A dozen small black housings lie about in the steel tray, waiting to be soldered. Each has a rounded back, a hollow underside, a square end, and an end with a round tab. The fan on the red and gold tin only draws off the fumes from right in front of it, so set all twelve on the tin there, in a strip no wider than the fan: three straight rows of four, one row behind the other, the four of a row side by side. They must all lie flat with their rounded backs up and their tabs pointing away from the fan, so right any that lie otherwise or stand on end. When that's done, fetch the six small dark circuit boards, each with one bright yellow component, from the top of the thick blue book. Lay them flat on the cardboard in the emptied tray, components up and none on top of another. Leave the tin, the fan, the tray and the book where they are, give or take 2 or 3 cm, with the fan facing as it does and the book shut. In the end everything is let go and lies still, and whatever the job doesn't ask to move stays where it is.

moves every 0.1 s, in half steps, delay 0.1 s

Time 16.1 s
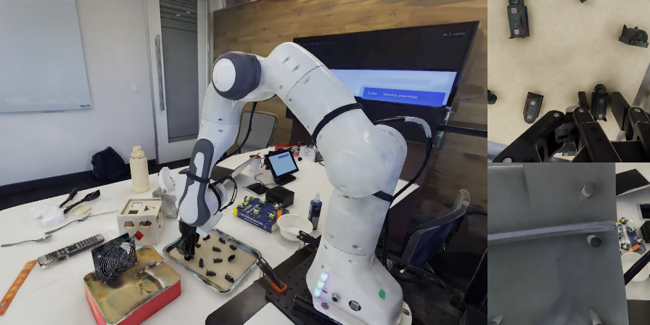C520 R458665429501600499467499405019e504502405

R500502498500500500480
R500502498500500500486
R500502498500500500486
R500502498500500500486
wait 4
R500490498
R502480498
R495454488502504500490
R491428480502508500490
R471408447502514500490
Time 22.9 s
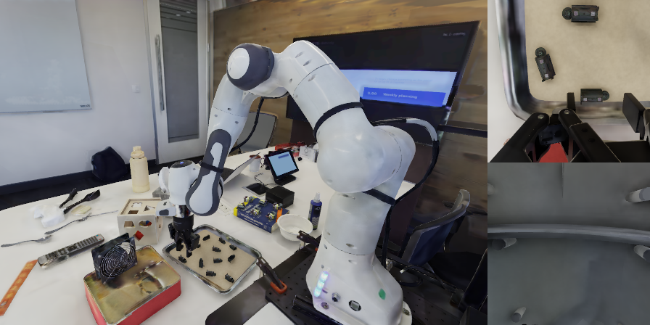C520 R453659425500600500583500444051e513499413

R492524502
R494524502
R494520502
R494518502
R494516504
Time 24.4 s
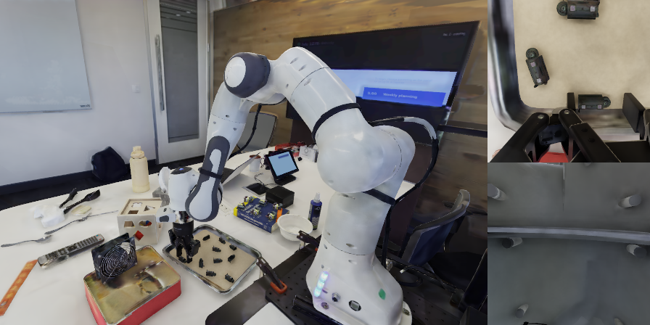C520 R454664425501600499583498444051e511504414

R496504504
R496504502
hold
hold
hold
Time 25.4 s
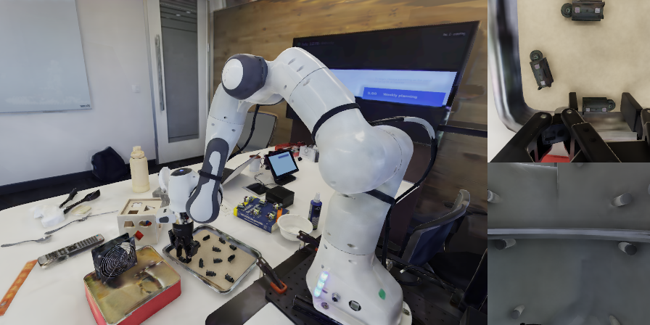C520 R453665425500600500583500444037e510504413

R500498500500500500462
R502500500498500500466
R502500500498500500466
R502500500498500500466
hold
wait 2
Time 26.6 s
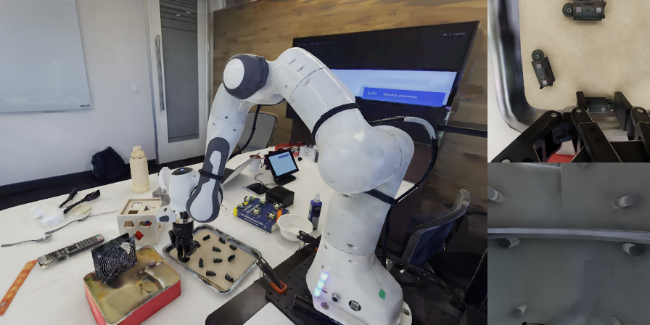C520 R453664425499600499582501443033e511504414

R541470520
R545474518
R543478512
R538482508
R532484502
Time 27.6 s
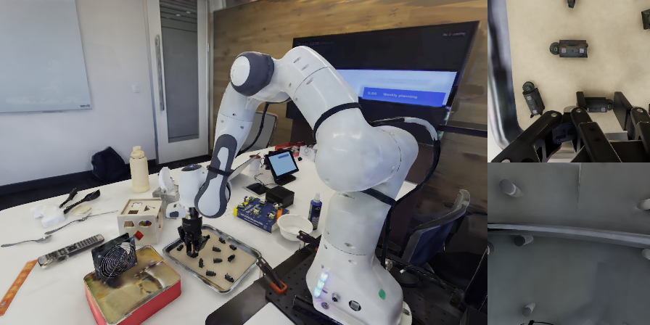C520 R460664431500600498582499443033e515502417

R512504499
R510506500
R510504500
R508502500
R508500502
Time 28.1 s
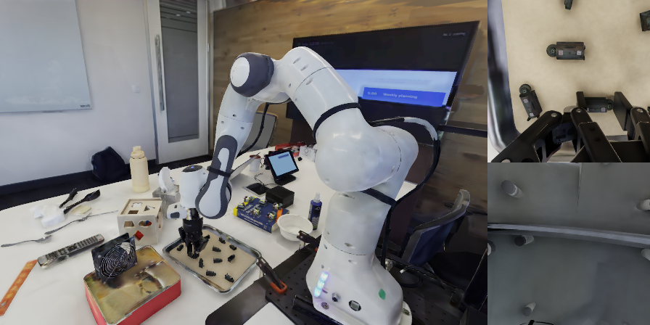C520 R461665430500600498582499443033e515503417

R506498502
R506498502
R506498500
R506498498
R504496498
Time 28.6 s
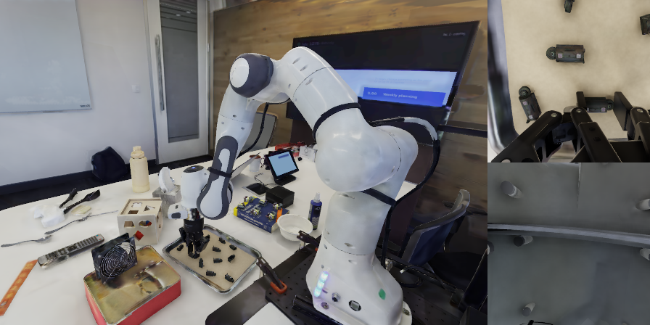C520 R461665431500600499583500444033e515503417

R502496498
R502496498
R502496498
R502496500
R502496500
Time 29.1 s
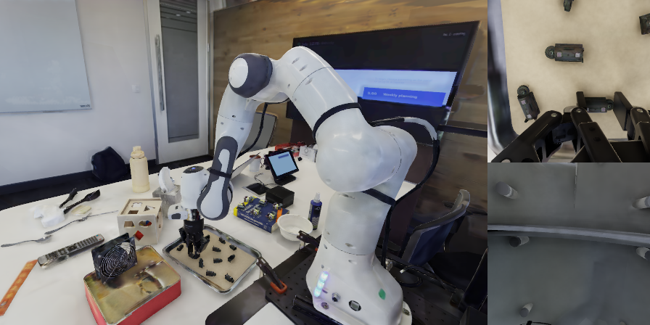C520 R461665430500600499583500444033e514503416

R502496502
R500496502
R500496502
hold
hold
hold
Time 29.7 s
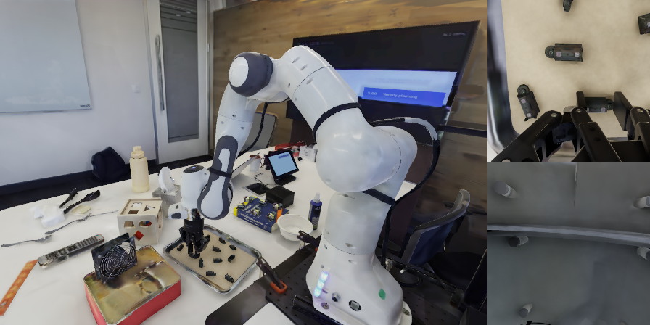C520 R461664430500600500583500444033e514502416

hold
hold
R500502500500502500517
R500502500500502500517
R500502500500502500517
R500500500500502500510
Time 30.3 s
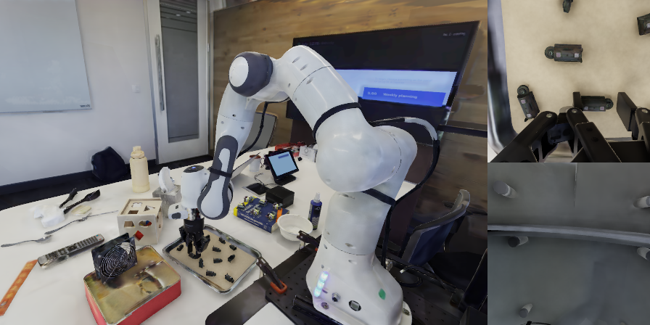C520 R462664431500600500583500444049e514502416

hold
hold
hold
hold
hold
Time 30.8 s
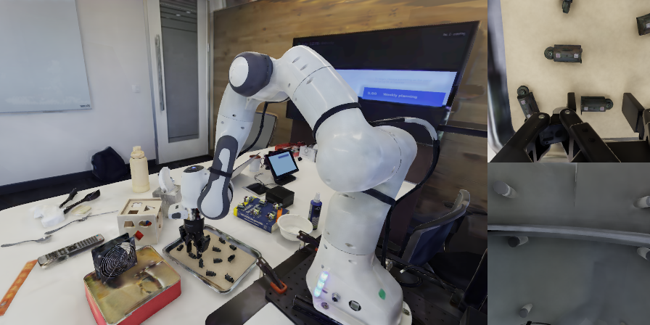C520 R462664431500600500583500444050e515502416

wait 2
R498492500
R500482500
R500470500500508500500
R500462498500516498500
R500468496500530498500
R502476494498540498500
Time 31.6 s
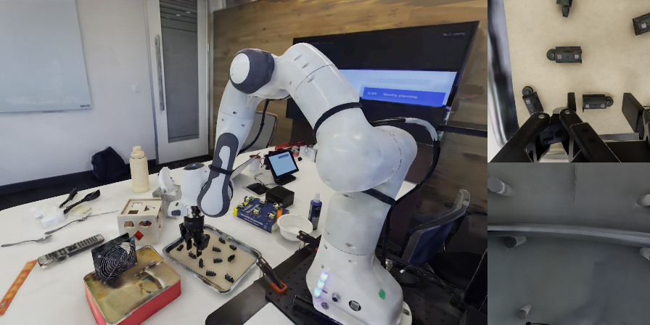C520 R461661432499600500578501438050e515500415

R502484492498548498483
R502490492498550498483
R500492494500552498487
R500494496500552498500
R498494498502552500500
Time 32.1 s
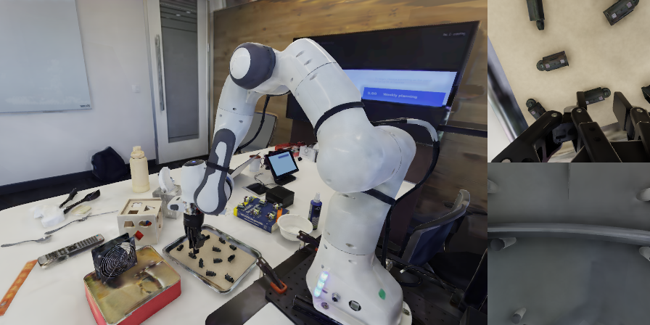C520 R462659431500600499555499416033e514497412

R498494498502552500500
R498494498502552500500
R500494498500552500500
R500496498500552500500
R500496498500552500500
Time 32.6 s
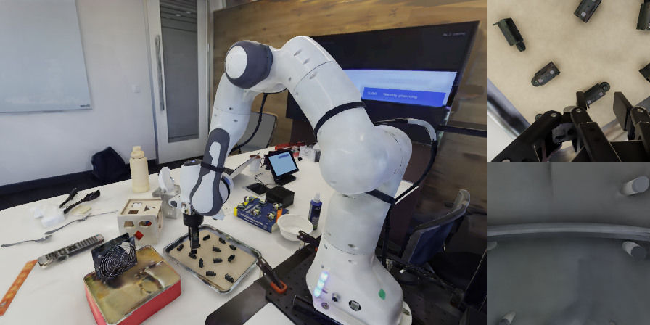C520 R461658430500600499524499403033e511496409

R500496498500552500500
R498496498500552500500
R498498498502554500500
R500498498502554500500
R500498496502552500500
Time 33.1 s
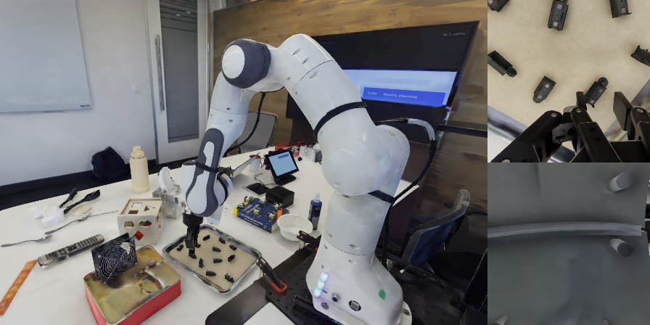C520 R461658430500600500490500401033e509496407

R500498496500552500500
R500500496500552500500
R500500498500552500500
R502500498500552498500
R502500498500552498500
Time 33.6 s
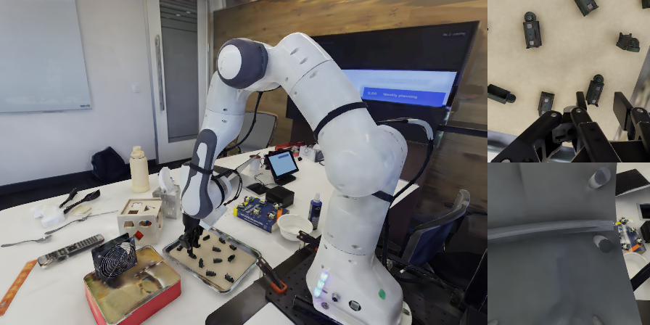C520 R461658430500600500457499410033e507495404

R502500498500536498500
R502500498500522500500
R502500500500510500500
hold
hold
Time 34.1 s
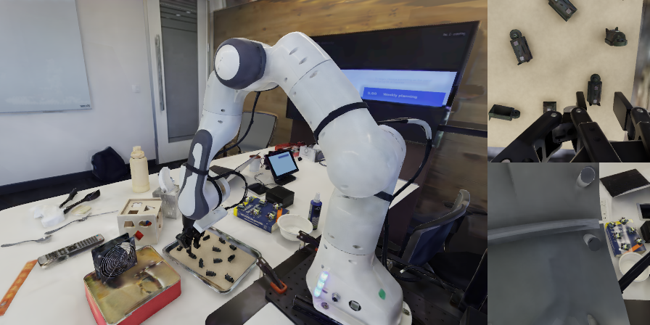C520 R460658430500600500444500417033e506495402

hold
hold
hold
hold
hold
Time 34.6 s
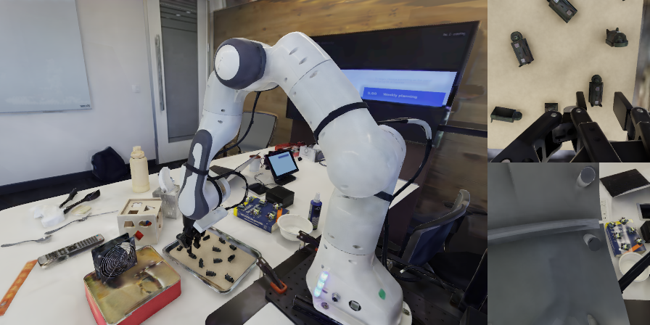C520 R461658430500600500443500418033e506495402

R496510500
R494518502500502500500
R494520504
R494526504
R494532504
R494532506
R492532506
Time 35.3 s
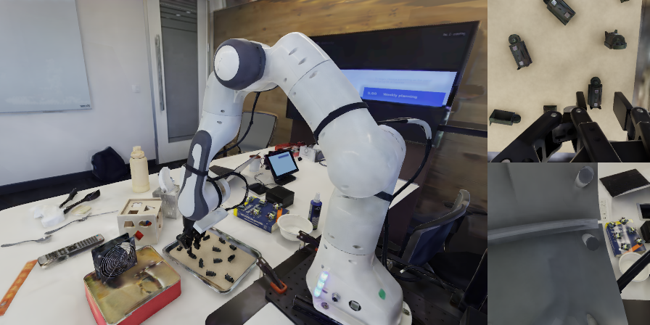C520 R461659429500600499442499418033e505496402

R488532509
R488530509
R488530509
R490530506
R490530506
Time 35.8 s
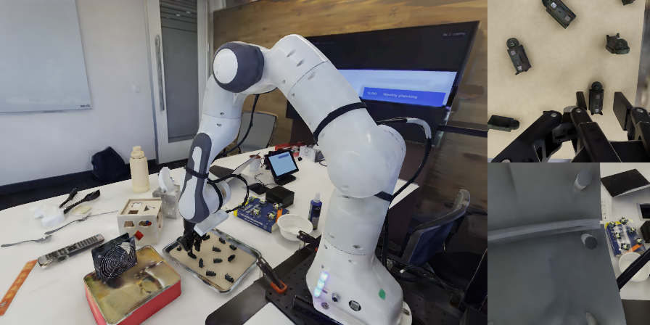C520 R462661429500600499442499418033e505497402

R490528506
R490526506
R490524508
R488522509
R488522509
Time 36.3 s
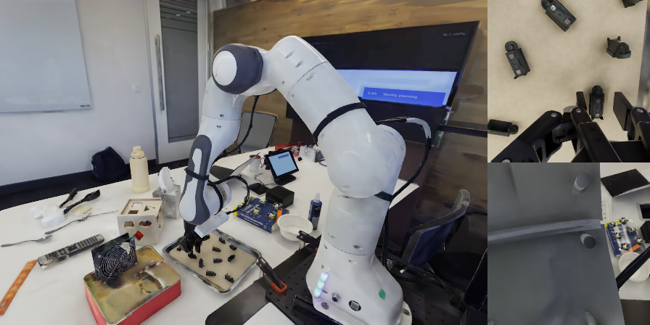C520 R462662428500600499442499418033e504499403

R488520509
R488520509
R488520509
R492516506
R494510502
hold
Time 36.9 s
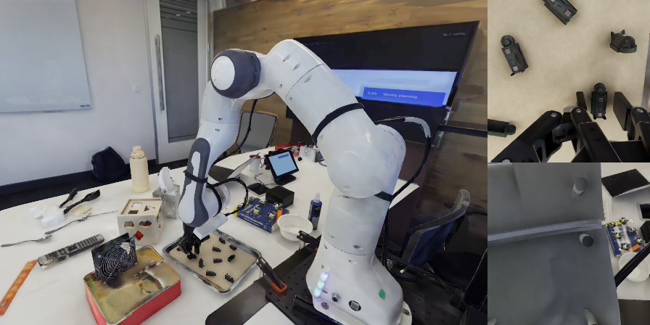C520 R461665430500600499442499418033e503501403

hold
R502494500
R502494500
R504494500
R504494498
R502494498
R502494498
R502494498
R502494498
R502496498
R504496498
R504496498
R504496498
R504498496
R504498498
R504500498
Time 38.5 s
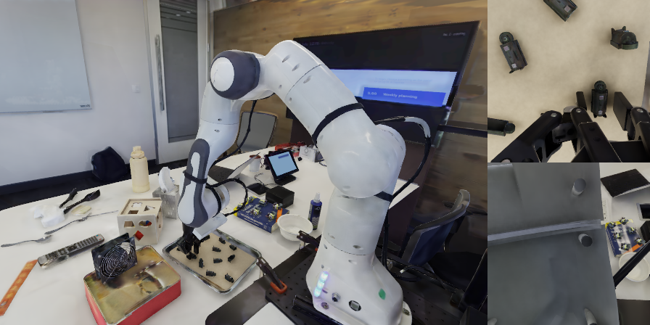C520 R460665430500600500442500418033e503501403

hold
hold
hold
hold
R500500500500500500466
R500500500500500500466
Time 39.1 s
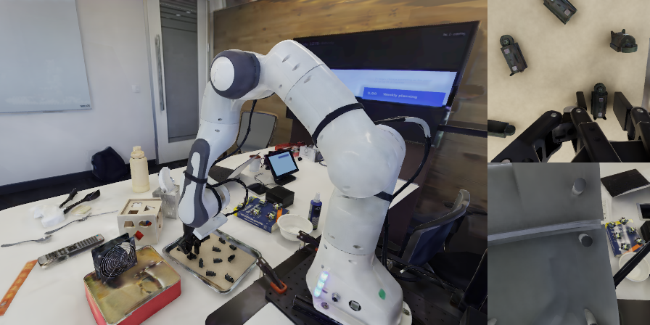C520 R461665429500600500442500418030e503501403

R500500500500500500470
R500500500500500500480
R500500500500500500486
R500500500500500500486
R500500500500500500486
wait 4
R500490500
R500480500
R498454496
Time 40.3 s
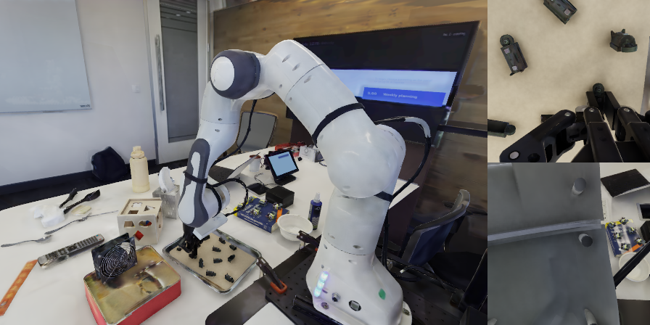C520 R460664430500600500442500418014e504499402

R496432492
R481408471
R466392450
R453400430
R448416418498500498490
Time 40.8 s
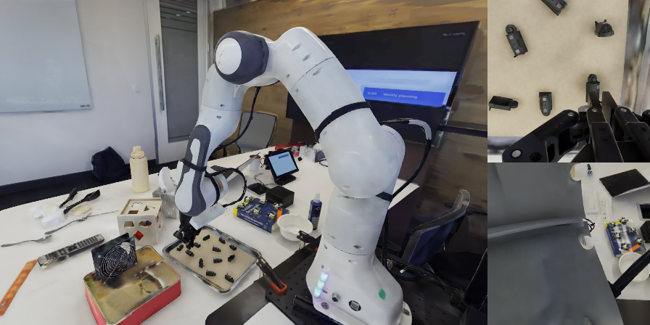C520 R456650427499600501442500418000e506491397

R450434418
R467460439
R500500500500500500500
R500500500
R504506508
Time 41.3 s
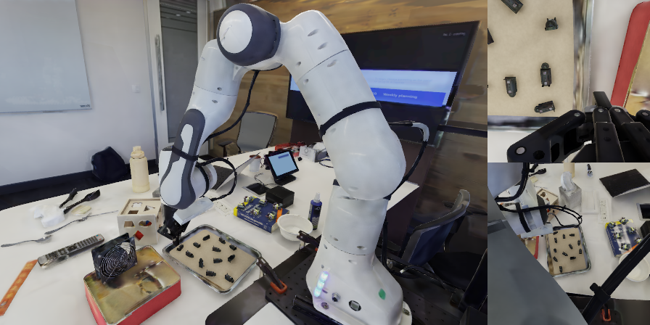C520 R450642418499600501442500418000e507483389

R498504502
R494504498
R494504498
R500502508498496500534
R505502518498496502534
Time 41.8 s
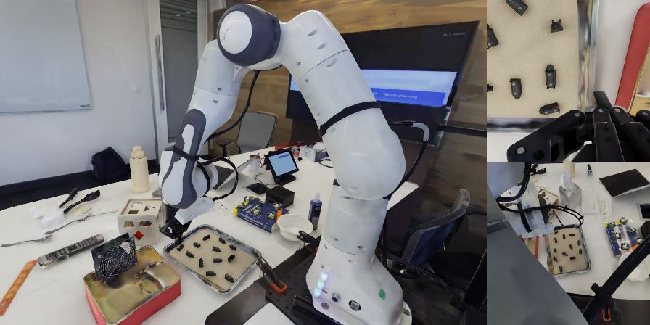C520 R450642418499600501442501418003e507483390

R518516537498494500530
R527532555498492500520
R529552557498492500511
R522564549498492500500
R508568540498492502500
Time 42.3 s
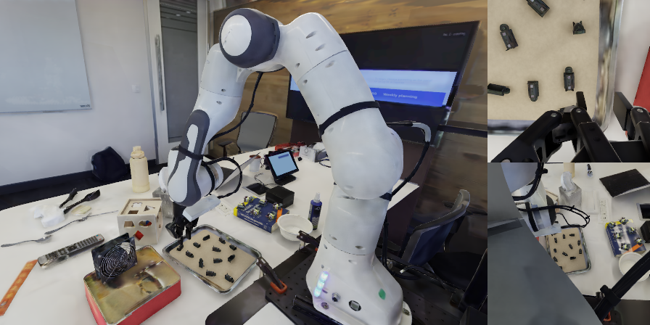C520 R456645425501600500443501418033e508485394

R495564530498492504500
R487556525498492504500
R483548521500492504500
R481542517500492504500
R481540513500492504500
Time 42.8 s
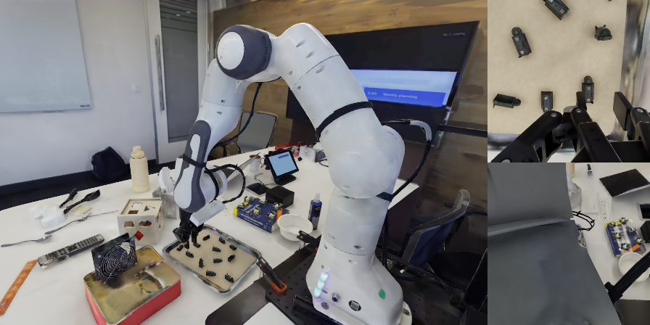C520 R459652429501600500444501417033e506491398

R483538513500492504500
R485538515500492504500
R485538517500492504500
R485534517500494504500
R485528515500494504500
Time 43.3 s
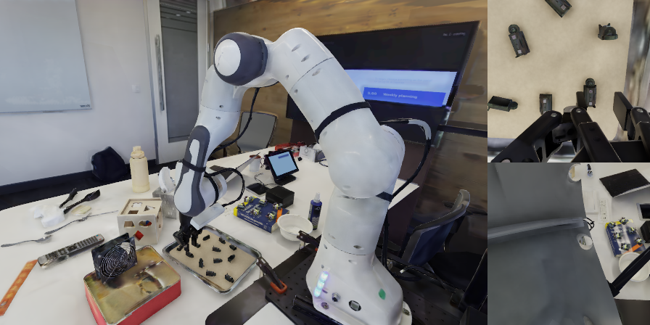C520 R459656429501600500445501417033e505493400

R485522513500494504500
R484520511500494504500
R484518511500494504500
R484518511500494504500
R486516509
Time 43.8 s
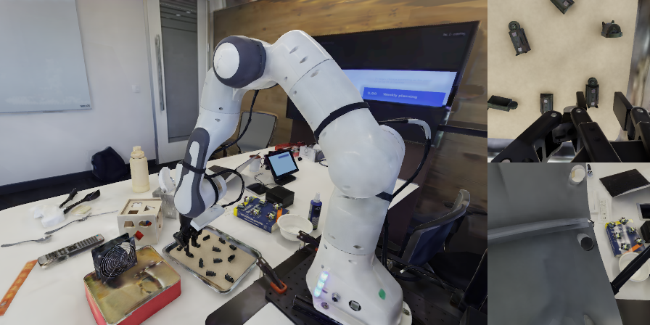C520 R458657430501600500446501416033e505495401

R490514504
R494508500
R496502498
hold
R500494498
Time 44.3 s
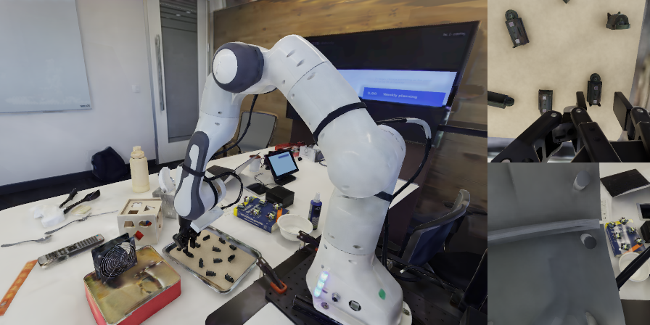C520 R456659431499600500447500415033e504497402

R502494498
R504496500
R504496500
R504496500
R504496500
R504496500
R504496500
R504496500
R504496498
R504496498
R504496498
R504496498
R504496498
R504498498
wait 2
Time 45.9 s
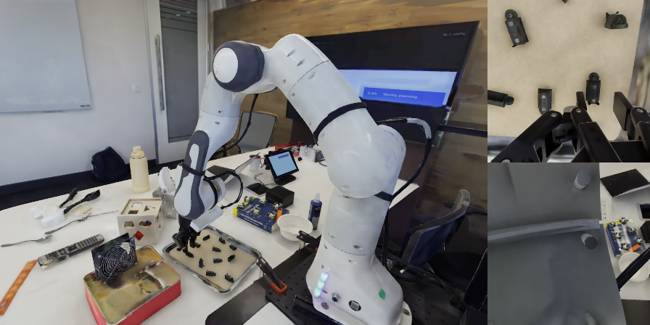C520 R457659431499600500447500415033e505497402

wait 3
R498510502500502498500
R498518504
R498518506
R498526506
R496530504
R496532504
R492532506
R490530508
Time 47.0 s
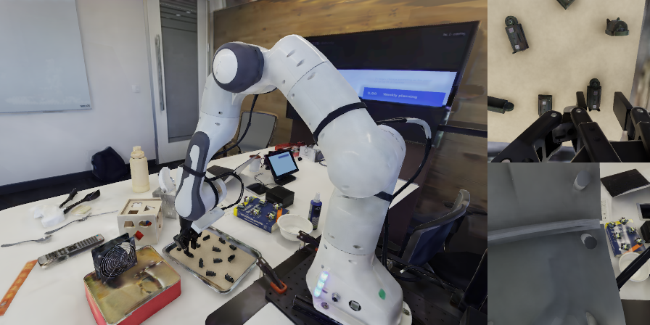C520 R458660430500600499447500415033e504498402

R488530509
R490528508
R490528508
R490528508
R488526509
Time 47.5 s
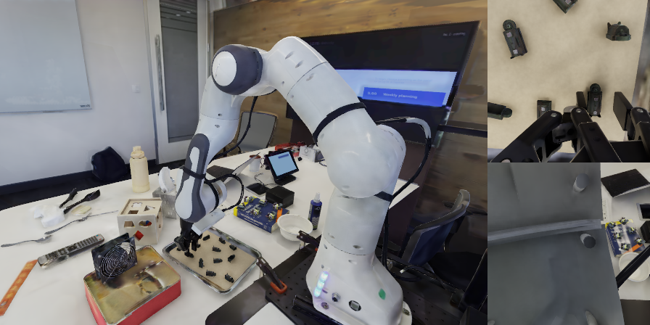C520 R459662429501600499447499415033e504499402

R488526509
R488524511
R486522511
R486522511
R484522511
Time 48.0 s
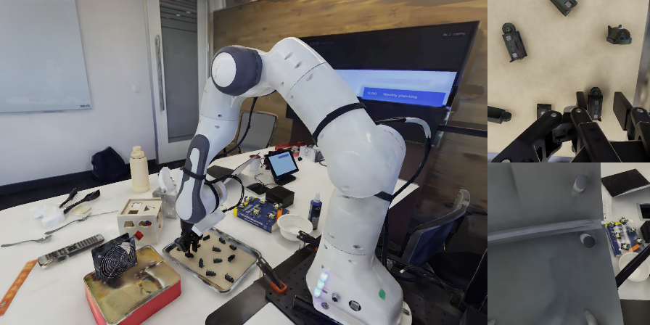C520 R459663429501600499447499415033e503500403

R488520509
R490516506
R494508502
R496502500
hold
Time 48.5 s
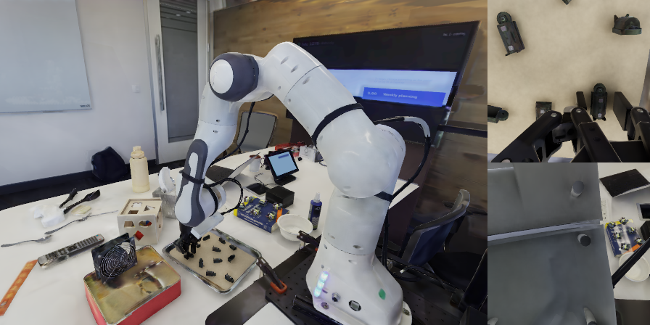C520 R457666431500600500447500415033e502502403

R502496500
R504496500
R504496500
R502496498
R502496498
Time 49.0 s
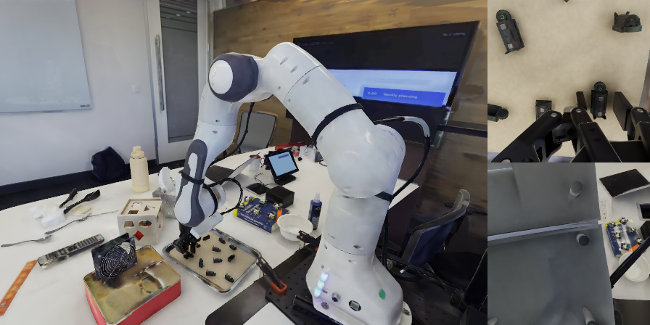C520 R457665431500600500446500416033e502502403

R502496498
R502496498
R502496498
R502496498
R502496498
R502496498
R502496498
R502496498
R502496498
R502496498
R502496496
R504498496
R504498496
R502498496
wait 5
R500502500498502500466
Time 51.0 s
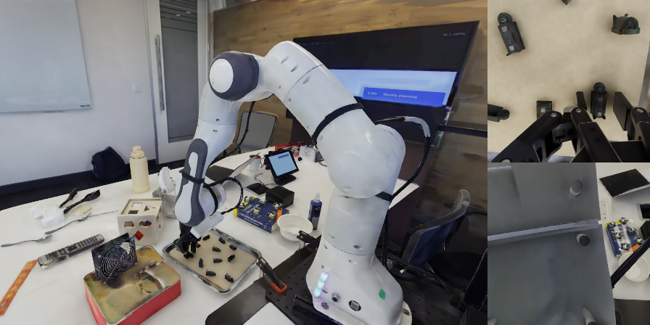C520 R457665431500600500446500416033e502502403

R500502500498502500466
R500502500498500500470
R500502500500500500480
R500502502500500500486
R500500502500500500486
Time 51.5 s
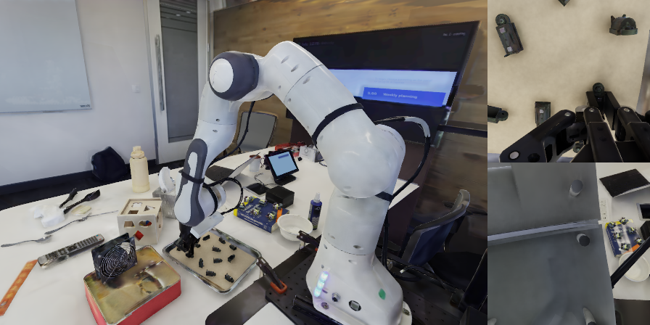C520 R457665431500600500446500416014e503501402

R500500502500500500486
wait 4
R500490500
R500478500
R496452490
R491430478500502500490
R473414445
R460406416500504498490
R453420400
